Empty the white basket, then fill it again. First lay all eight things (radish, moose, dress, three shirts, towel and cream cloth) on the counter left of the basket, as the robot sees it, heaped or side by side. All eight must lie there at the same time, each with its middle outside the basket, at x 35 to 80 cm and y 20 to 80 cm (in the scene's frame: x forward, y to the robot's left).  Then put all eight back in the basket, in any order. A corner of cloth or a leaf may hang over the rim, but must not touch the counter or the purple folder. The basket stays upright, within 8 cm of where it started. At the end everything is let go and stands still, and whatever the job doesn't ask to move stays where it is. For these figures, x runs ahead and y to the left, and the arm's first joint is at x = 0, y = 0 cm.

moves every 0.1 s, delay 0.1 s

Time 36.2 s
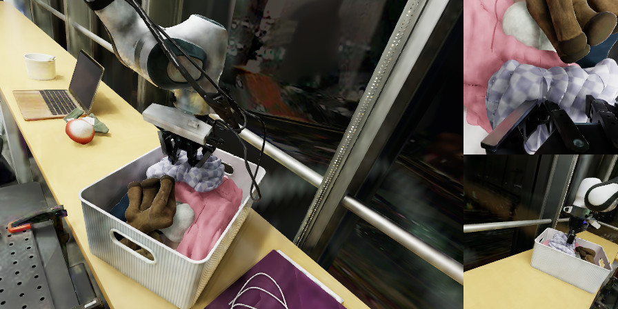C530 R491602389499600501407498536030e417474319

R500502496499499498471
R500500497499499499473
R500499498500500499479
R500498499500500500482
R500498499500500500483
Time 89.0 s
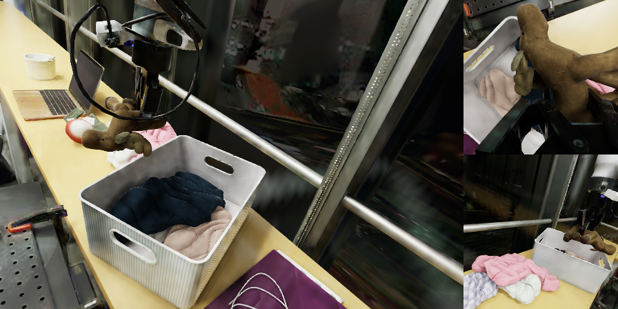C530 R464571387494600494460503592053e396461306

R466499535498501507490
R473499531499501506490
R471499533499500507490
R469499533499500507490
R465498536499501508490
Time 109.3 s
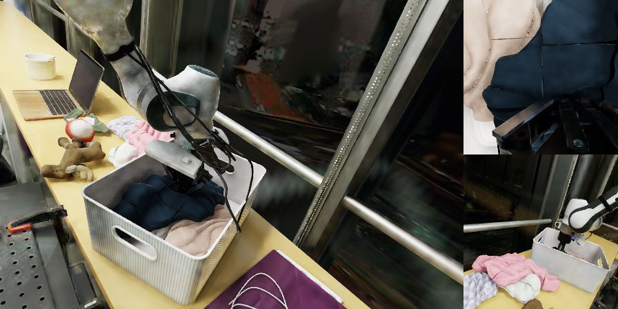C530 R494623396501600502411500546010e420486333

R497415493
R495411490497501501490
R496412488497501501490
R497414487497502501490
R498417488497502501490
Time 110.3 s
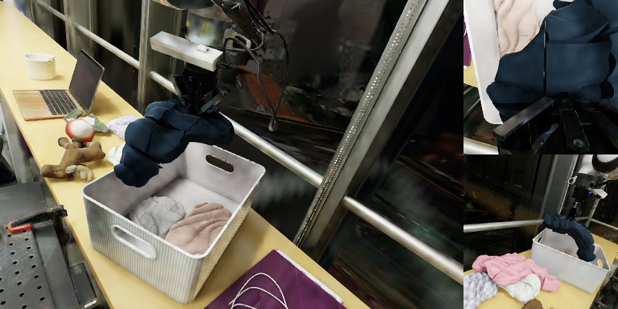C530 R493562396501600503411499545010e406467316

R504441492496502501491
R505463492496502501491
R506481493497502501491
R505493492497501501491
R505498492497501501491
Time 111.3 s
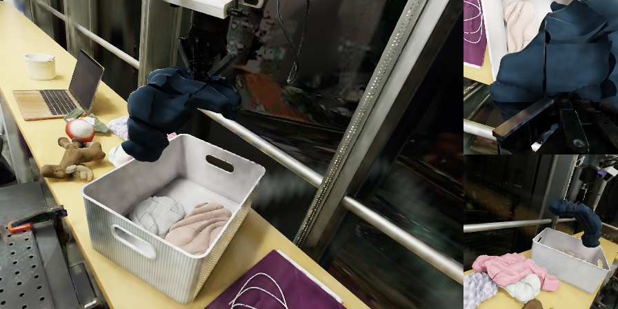C530 R493548394500600501411500546010e404466314

R501500502
hold
hold
hold
hold
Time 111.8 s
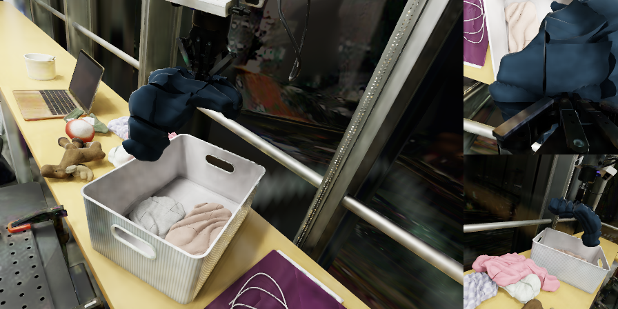C530 R494548394500600500411500546010e405466315

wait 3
R492500511
R485500522
R478500533
R474500540
R473501543
R481501533
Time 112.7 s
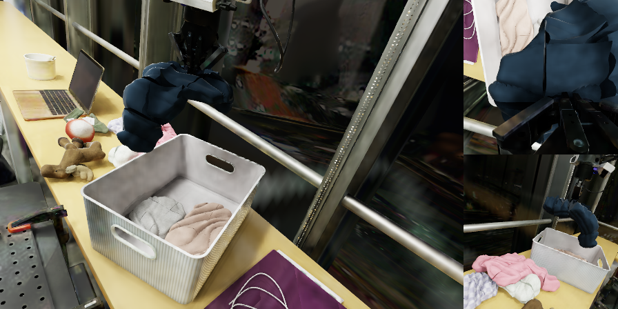C530 R486547405500600500411500546010e404467318

R483502532
R483501533
R480501538
R483501532
R482501534
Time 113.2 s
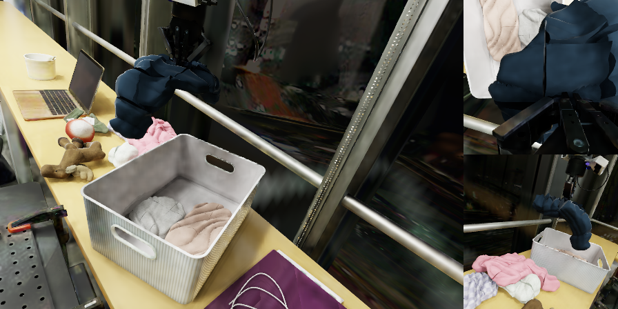C530 R478547417500600500411500546010e404470323

R481501536
R478501540
R483501533
R482502535
R482502536
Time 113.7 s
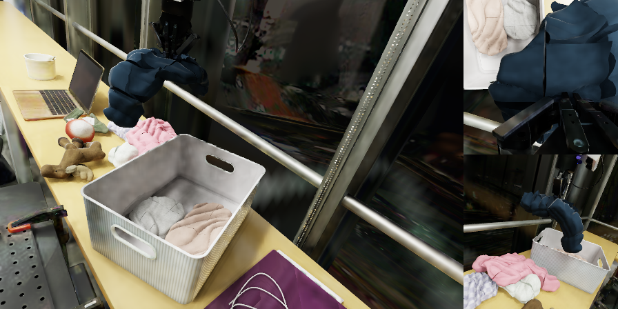C530 R470548429501600500411500546010e404474329

R479502540
R483502534
R482506535
R482510537
R480513540
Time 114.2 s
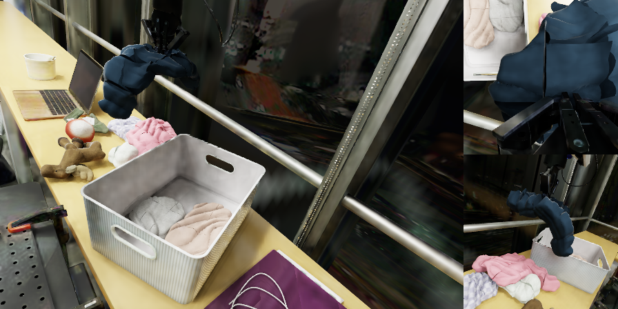C530 R461549443501600500411501546010e404480337

R484511534
R486519531
R488527529
R487533529
R491527524
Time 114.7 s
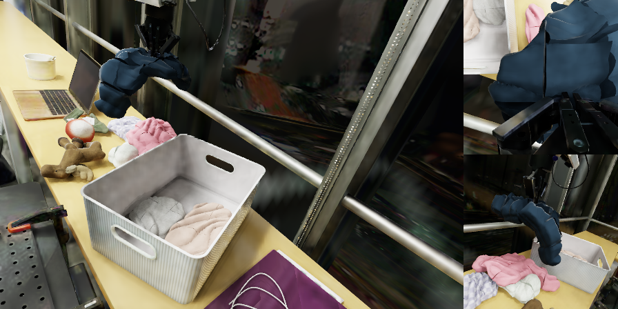C530 R456556451500600498411501546010e404486344

R495532520
R500537516
R502543512
R501536509
R501539507
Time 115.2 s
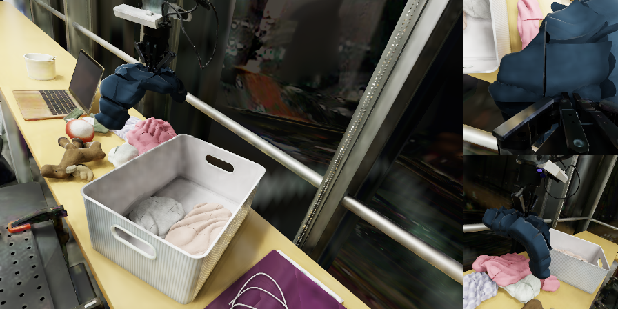C530 R455569456500600498411501546010e405492348

R501541507
R502545508
R502537507
R502539507
R503541508
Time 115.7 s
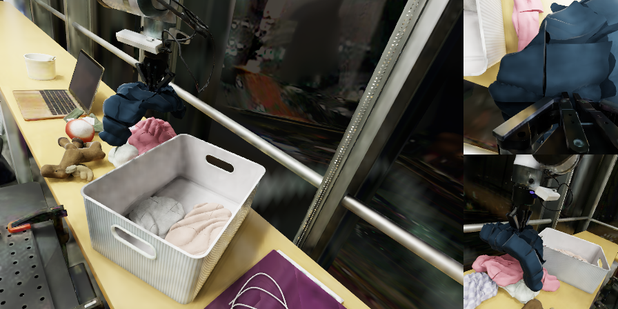C530 R456584458501600498411502546010e406497351

R504545509
R504537508
R504539509
R505540511
R505539512503499501491
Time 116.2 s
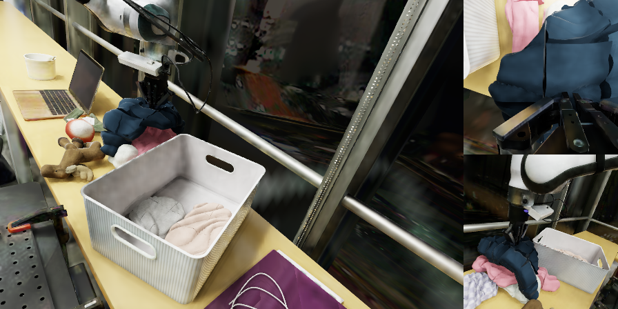C530 R456598459501600497411502546010e408503354

R505536512503499501491
R504532511503499501491
R503529509503499501491
R502527508503499501491
R501522506502499501527
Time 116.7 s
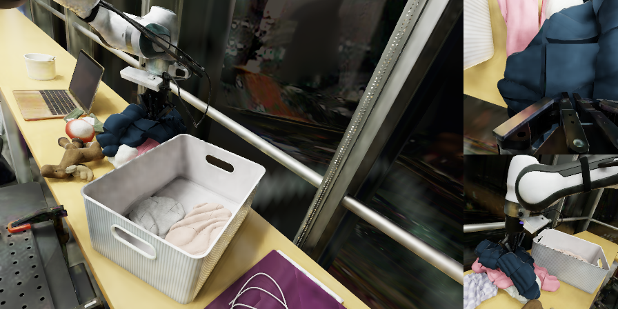C530 R458608461501600498411502546010e409509356

R501518505502499501527
R501513504502499501526
R501508505503499501516
R501504505503499501508
R501503504
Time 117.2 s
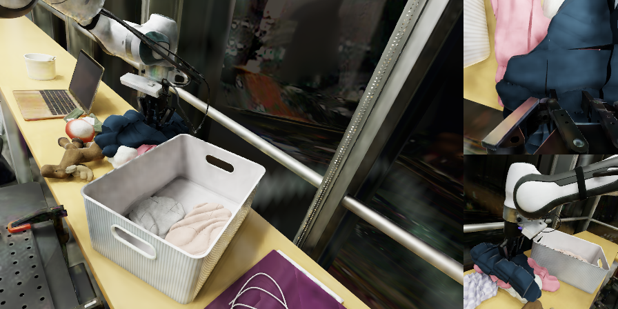C530 R458611461501600498411502546037e409511357

R501504503
R501504501
R500503500
hold
hold
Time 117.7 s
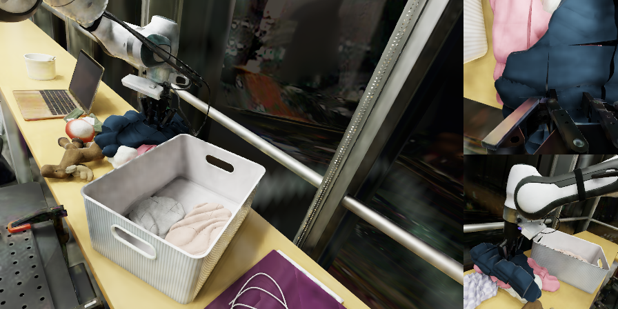C530 R458612462500600500411500546037e410512357

hold
R499486499
R500473499
R502451494
R504432487
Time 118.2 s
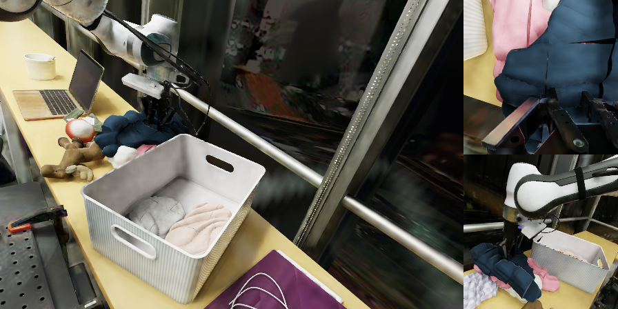C530 R459609463501600502411500545037e410510356

R506432477
R507440469
R503463471497501501500
R498483475496501502500
R494496481496500502500
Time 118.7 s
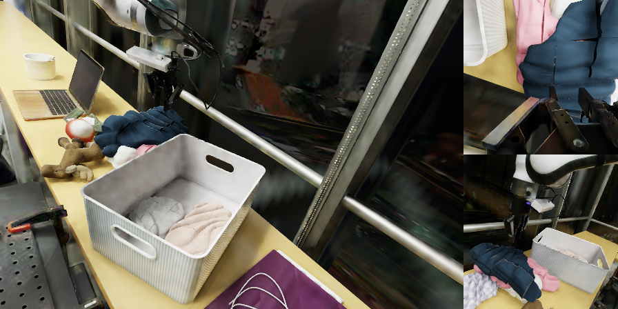C530 R463589459502600503411500546037e410501352

R492501486497500502500
R493500488
R494497490
R496495492
R497495494
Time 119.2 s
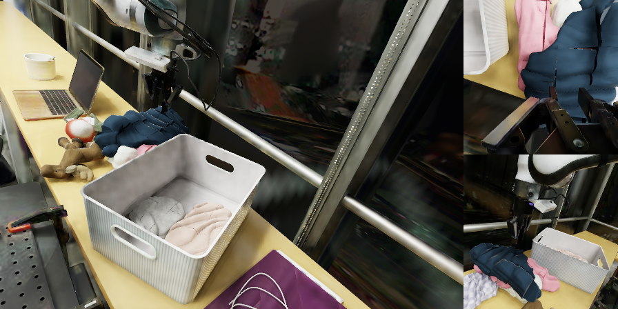C530 R461590457500600501411500545037e410498351

R498496496
R498498498
R499501499
hold
R500502501
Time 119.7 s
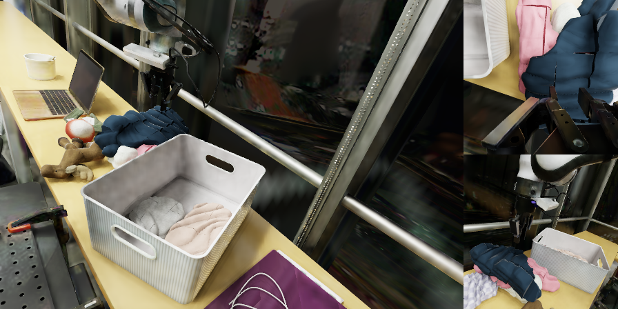C530 R461589455500600500411500545037e409497350

R501501502
R501500503
R501500503
R501500503
R501500503
R501500503
R505500491500500500508
R509500479500500499508
R512500465500500499506
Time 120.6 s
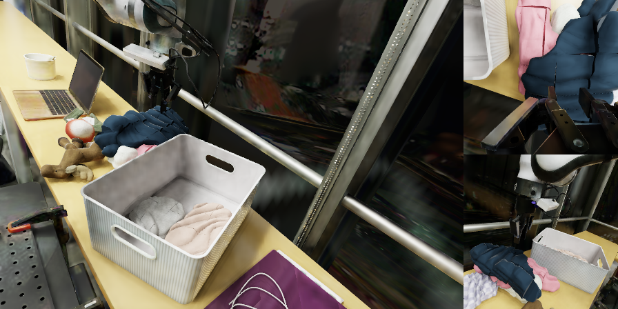C530 R461589454500600500411500546045e409495348

R513499454
R512497447
R506496458
R504496457
R504497456
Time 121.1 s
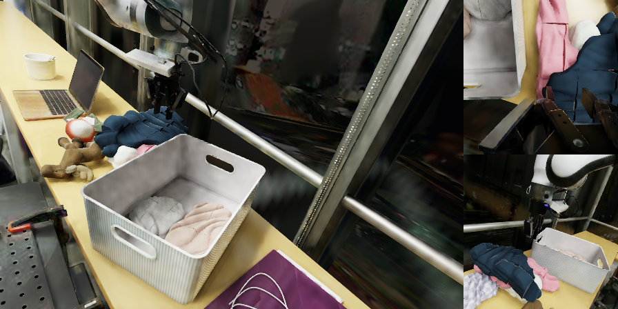C530 R467589441500600499412500547045e410487342

R506498451501497500500
R504498460
R505498458
R506497457
R507498452
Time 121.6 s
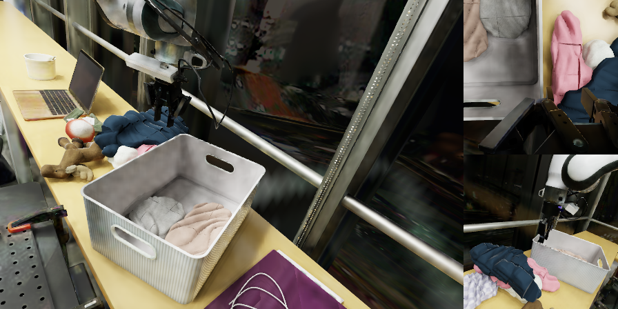C530 R471589427499600499411500546045e409480334

R504498462
R505497460
R505497458
R507497454
R505497463
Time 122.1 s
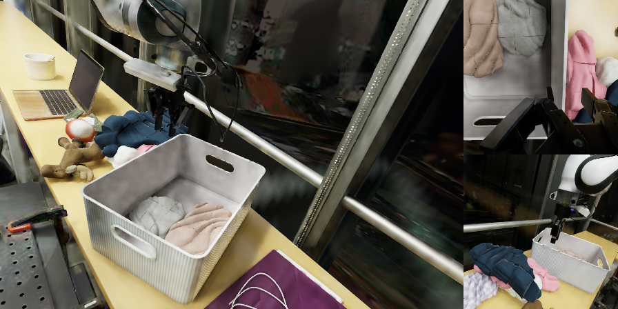C530 R475589412499600499411500545045e408474327

R505497462
R506496460
R508497455
R505497464
R506497464502498499500
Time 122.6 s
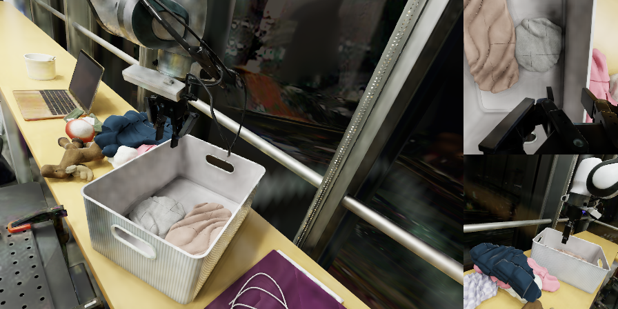C530 R479589397499600499411500546045e407469320

R505497466502498499500
R505497467502498499500
R504497469
R503497475
R502497480
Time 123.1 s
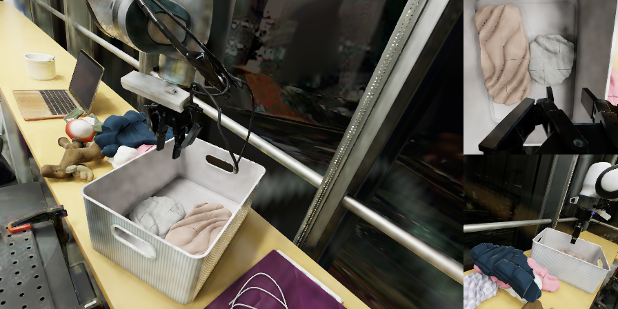C530 R482588386499600499411499545045e406467315

R501497484502498499500
R501497486
R501497488
R501497488
R502498489
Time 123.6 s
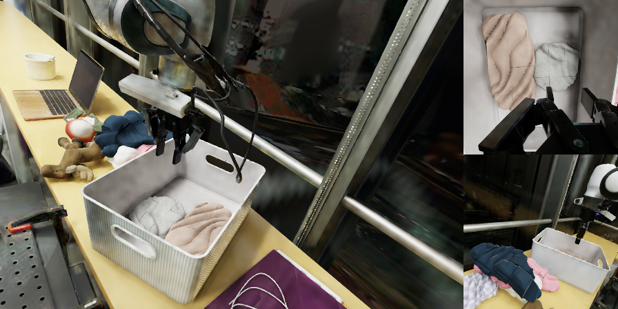C530 R483588381499600499411499545045e405465312

R502498489
R501498491
R500498494
R500497497
R499497498
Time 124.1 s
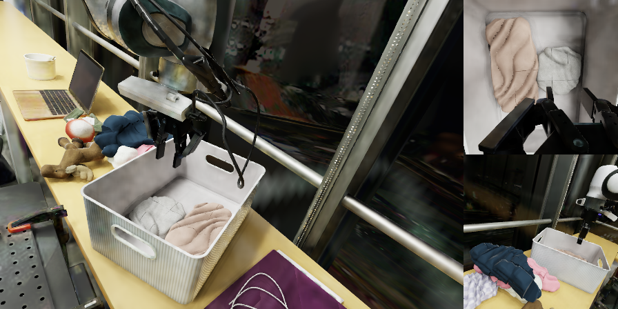C530 R483588379499600499411499545045e404465311

R500497499
R499498498
R500499498
hold
hold
